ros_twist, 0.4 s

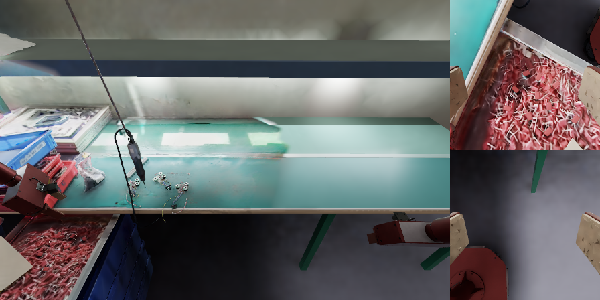R 419 -424 187, 41 -1 -91, -3 -100 0, 74. L 563 538 136, 15 -32 -93, -90 -44 0, 74. Base. Camera 124 1 708, 79 0 -61, 0 -100 0

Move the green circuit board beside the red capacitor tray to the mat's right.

right_twist: {linear: {x: 0.000, y: 0.000, z: 0.000}, angular: {x: 0.00, y: 0.00, z: 0.00}}
right_gripper: {position: 0.074}
left_twist: {linear: {x: 0.000, y: 0.000, z: 0.000}, angular: {x: 0.00, y: 0.00, z: 0.00}}
left_gripper: {position: 0.073}
cmd_vel: {linear: {x: 0.045, y: -0.017}, angular: {z: 0.000}}
